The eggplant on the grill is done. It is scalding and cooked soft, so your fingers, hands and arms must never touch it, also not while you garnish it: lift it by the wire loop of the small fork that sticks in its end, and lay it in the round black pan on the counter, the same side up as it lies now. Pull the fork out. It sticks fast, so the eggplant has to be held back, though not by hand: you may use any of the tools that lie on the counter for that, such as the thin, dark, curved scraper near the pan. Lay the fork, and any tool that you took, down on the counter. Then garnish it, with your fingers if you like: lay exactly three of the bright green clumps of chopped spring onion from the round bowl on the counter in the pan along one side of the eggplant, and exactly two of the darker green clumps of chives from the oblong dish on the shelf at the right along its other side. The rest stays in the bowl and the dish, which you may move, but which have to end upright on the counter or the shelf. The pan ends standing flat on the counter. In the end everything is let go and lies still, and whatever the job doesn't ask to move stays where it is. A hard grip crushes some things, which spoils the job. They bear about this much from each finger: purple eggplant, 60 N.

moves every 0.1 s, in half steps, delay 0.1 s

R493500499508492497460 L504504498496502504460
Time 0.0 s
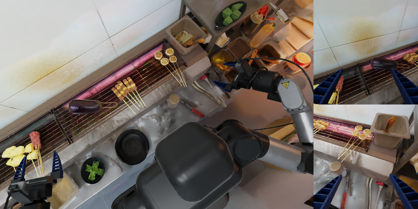C577 R575697335432559544555500584102e637662240 L392667240481525595598503519102e445692144

R483498498517484494460 L506510497493502507460
R464496494532470489473 L514522494485506516460
R452496493546458483492 L521532492478510523471
R443494493552456483500 L527540489473514529484
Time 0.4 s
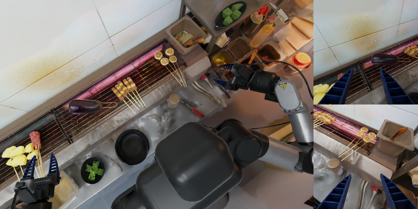C577 R570697334429556543539480590062e637666241 L394670239482531593598513515050e446691143

R440492494556454484500 L532548486467518535495
R439492492559454484500 L535552483464520535500e515464470
R440492494559458484500 L536552485464522535500e516456465
R440492491560460485500 L536556485464526532500
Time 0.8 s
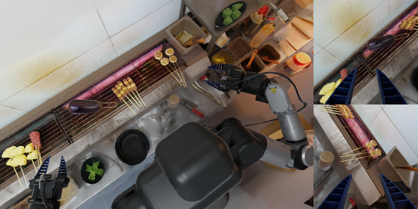C577 R559696333423549541504440580061e634678243 L401680237484548587592539496040e448687139

R440492491562460487500 L536554485464528532500
R440494494562462487500 L536552485466530531500e506456479
R440494494562462487500 L536554485467534529500e506446476
R439496495563464485500 L535556483467534527500
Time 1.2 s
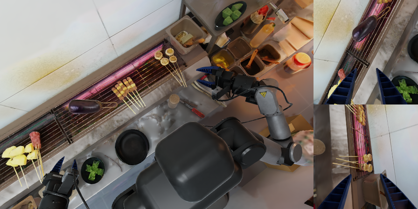C577 R547695331417541538475412540061e629689246 L409691234488565575576555465040e449679135

R438498499566466485500 L536554485467534524500
R432500502565466484483 L536554485467538524500e491450492
R427504505563468482483 L533554485468540522500e491440492
R411508507561466478492 L528558482468540520500
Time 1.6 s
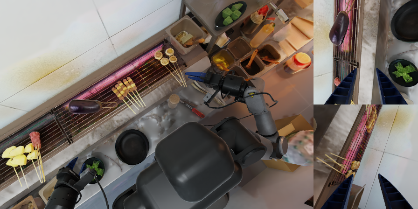C577 R535696332413535535458410487049e624698253 L416702231493579561551555434040e447671134

R398512509559464475500 L523558484469542518500
R378512504549466471500 L521560484469544515500
R364514502537470469500 L518562487471546514500e465442520
R355504477530470471500 L518570489472546512500e460438525
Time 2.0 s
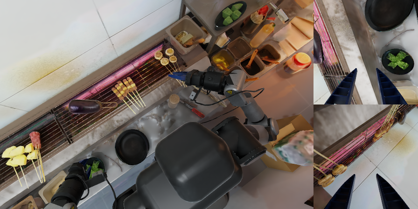C577 R514700335414541529449433445045e618701272 L420714228498590544519544412040e442662136

R359500461526470472500 L519580488471544511500
R366494433526468472500 L525586491472546509490
R377494421526468472500 L529590492473548508490
R395494407525464474500 L532588489476542505494
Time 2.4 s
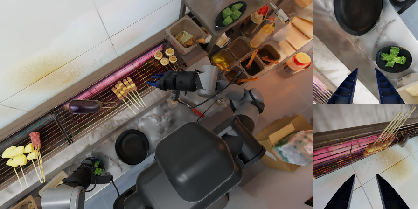C577 R487702326420556522450457425045e601696301 L424730226501597526484526405033e432651144

R412498407523464472500 L534584488479536505500
R403504428523462472500e374426574 L531576485482530505500
R385506450523460475500e366414561 L532570483483528503500
R376512466525456474500 L531570482485526502500
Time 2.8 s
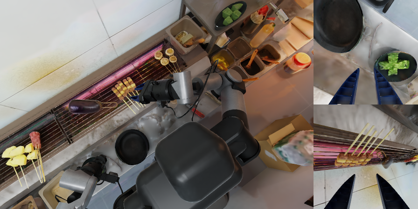C577 R467704310428569511466479409045e575686317 L430747225501599513459512409030e421641162

R367512461522454474500 L526572481483528503500
R377510465516460477500 L518566484486524503500
R391510467513462480500e379422480 L514560488487522502500
R423504480509474487500e422432484 L507542493492516500500
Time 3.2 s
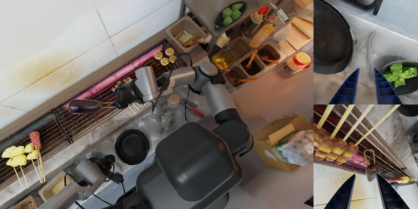C577 R442707302440580499495496400045e547674319 L434760223500600503444503417030e414636186

R453500497508486491500 L504526496494510500500
R479502496503494497500 L501512499
R491500497 L500504500
hold
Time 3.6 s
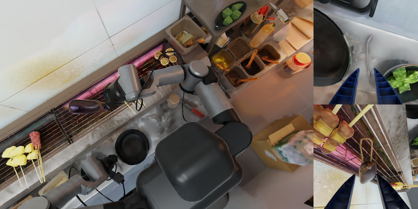C577 R434708300444583497505500400045e537666316 L435765222500600500439500421030e413639194

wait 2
R501516499 L497516503
R501532499 L496530504
R504554496500502497500 L496546504
R504564496e508520500 L496558504
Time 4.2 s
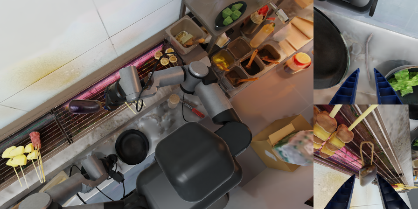C577 R433712300444583498504500400045e538668316 L434769223500600500439500421030e412642197

R504556496e508516500 L499550501
R504542501 L503538500
R501524501 L503524500
R503514500 L503512500
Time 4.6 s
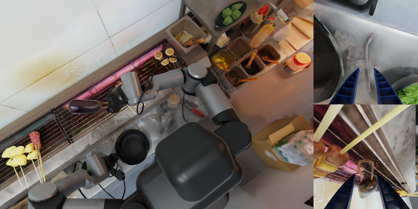C577 R434722300444583498504500400045e539672316 L433778223500600500439500421030e411649202

R500506500 L501504501
hold
hold
hold
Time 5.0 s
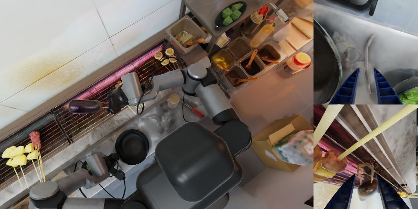C577 R434723300445583498504500400045e539673316 L434779223500600500439500421030e411651202

hold
R501502501500502500490 L500502500
R500502500500502500490
R501502499500500500494 L500504500
R500502500
L500504500
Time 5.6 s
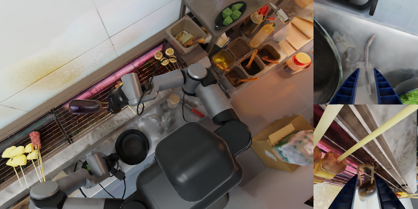C577 R434723300445583498503500400035e539673316 L434780223500600500439500421030e411651202

R500502500
L500504500
hold
R500500500500500500466 L500504500
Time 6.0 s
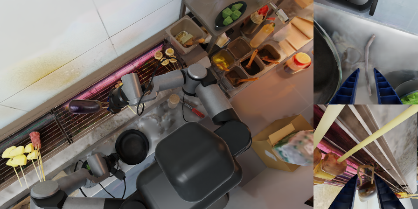C577 R434723300445583498503500400035e539673316 L434780223500600500439500421030e411652203

R500500500500500500466
R500500500500500500472 L500504500
R500500500500500500472 L500500500
R500500500500500500472
L500498500
L499496499
L499498499
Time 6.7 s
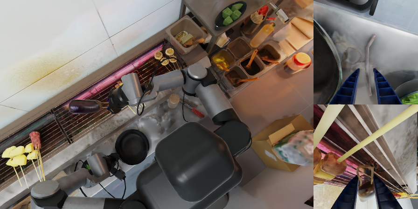C577 R434723300445583498503500400029e539673316 L434780224500600500439500421029e411652203

L500500497
hold
R500494500501500496490 L500500497500500500471
R500486500500500492490 L500500497500500500471
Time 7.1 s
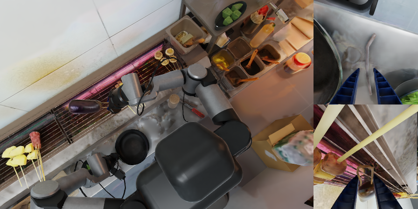C577 R434723300445584498503500400029e538672315 L434780224500600500439500421022e411652203

R499468501501500482490 L503500497500498500485
R496454502502500474490 L501500499500498500495
R489436500503500473490 L501500499500500500495
R486428500502500474490e429402453 L500500500500500500495
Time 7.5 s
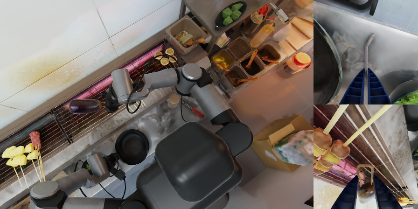C577 R435718300459591498503499400029e530663312 L434780224500600500439500421005e411652202

R479420499502500480490e440402447
R476418511505502486490
R483428503503500494490 L500492500
R489436498 L500482500
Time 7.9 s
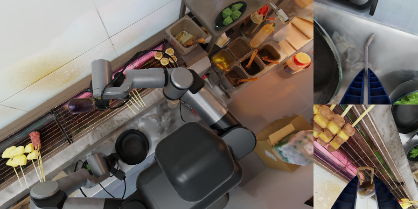C577 R432704300473596499504500400029e518648302 L434780223500600500439500421005e411651202

R517448494500496500490 L497460500
R539454490500492500490e541458535 L497444500
R560460482500488503490e564456554 L490426499
R576464483506486503490 L483412495
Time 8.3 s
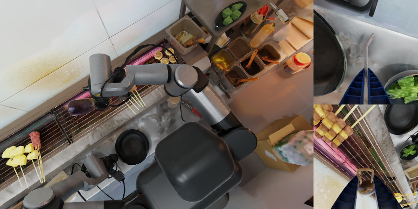C577 R437695297473596496508498400029e522641304 L434771223500600499439500421005e412644197

R586480460503480500490 L476422494
R589494443500478500490 L476436494
R588500435500476500490e566478534 L481456494
R587500436501476501490e565470527 L489472500
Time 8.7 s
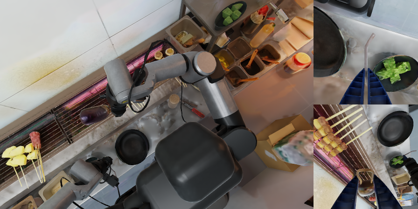C577 R455692288474596494521499402029e535637313 L430757220500600499439499421005e415635183

R587498442503478503490 L494488500e504496487
R587500439501478501490 L499496501
R576514439500480503490
R563528444500484503490e537484507
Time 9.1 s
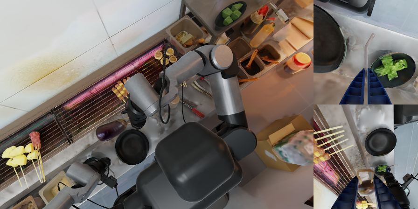C577 R473693275475596490536500407029e546633318 L429754220500600500439500420005e417634178

R546554450500490500490e519490504
R533574459503492500490
R523588461
R517596461
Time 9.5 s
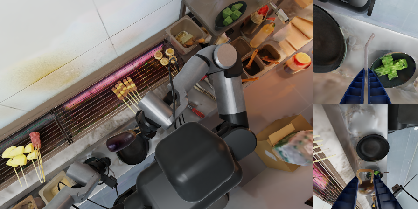C577 R481705265475596489542501409029e548634319 L429754220500600500439500421005e417634178

R513582466
R513568471
R506544481
R507528487
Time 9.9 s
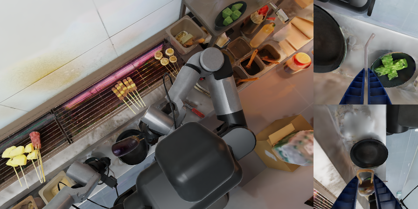C577 R484721259475596489542501409029e543641319 L429754220500600500439500421005e417634178

R500510494
R500502497
hold
hold
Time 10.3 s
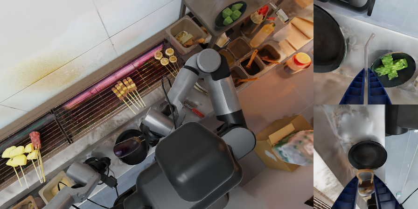C577 R484723258476596489543500410029e542643319 L429754220500600500439500421005e417634178

hold
R499510499
R499520499
R503548500
R503568500
R507588501
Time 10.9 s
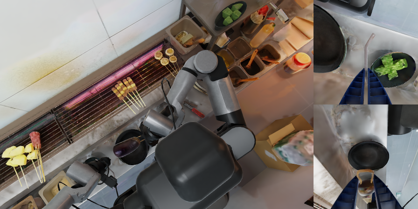C577 R483730258474596489543501410029e541648319 L429754220500600500439500421005e417634179

R506598500e501584501
R508598500497502497490e504588498 L507500510500504497495
R510594495 L518500519501506496495
R507576498 L535500541504512493495
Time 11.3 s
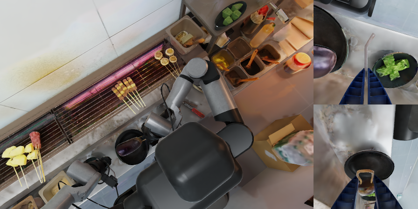C577 R483749259474596488543501410029e542662319 L430754221501600500438501422005e416633181

R507564498 L554498559505516488495
R509556503495500512490 L572498581509522484495
R514554505489502523490 L585498596511528483495
R526552505487502520490e597562511 L591498602514530483495
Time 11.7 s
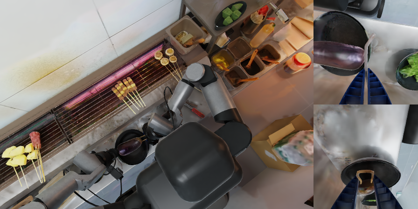C577 R483761259467593486543502410029e546672319 L443754235511599505428512431005e416631196

R524546501486502517490e589556501 L594496604516530482495
R517534499491502513490 L595500600515526484495
R513526501493502507490 L598504597514522485495
R506512500496500504490 L592510575510516490495
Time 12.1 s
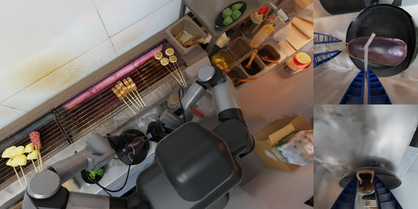C577 R486769260455587480542500409029e561681320 L463753256525596512419527449005e419633216

R504506501 L583512558505510494495
L558512535503506497495e513532542
L538508521e501532520
L516506509
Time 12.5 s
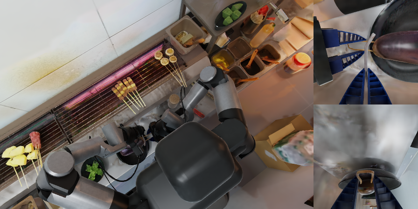C577 R487770260454586479542500409029e564683320 L477755267529595514417532455005e424638229

L506500505
hold
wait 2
L500508503
L500518503
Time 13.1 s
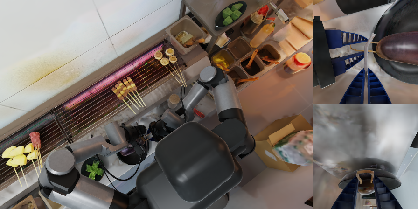C577 R487770260454586479542500409029e564683320 L479756268530595514417533455005e424641230

L504532501
L506540503
L504538501e490550502
L501532501e487548493
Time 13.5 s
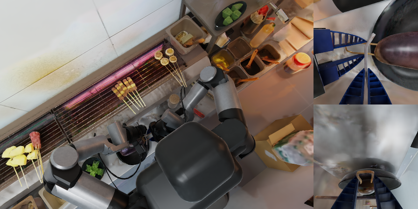C577 R487770260454586479542500409029e564683320 L479762268529595514416532456005e423646232

L500524500
L497518500
L499510499
L499504499
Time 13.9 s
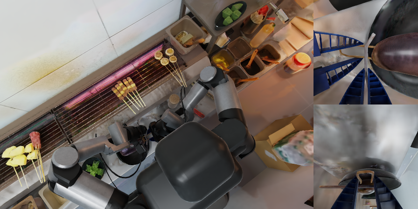C577 R487770260454586479542500409029e564683320 L479767268529595514417533455005e422652231

R501498501 L496500499e490516485
R504498501 L494500497e487516482
R507498501 L494500497
R509498503 L493500496
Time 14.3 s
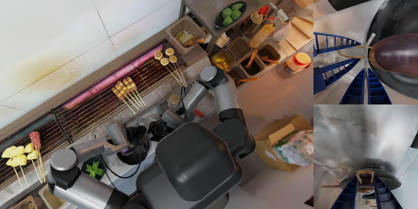C577 R487770260454586479542500409029e564682320 L478767268530595514417533456005e420654229

R510498504 L491500497
R512498505 L491502495
R513500507 L488502495e491510483
R514500508 L487502493e488512481
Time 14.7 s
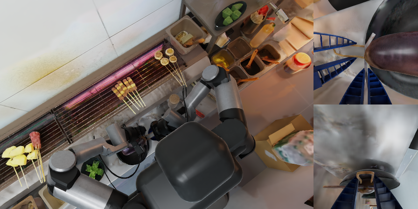C577 R489769261454586478543500410029e566681320 L478767268530594514417534456005e420654228

R519504506 L486504492
R522506509 L484506491
R522506509 L481506491
R517506508 L484504493
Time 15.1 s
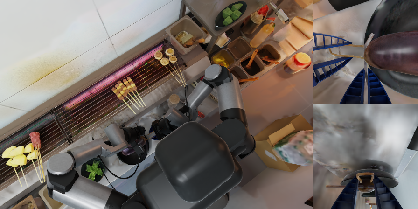C577 R490769262453586478543500410029e569681321 L477767267531594514417534456005e418655226

R516506507e518504498 L488504495
R512502505e515504498 L494502497
R506502503 L494502497e495510490
L496502499e495510490
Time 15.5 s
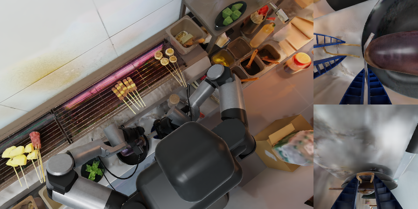C577 R493769263454586478543500410029e571681321 L476767267530594514417533456005e418655225

hold
hold
hold
R510504504 L504496504
R517510508 L513490507
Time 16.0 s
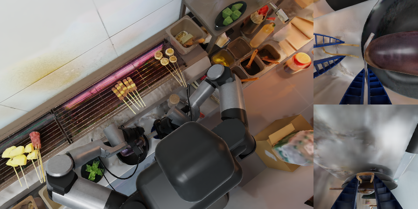C577 R493769263454586478542500409029e572681321 L475767266530594514417533455005e418655224

R527520512 L510462504
R535528516 L504436501
R529534513 L474448478497496506495
R519532509 L450470454493492510495
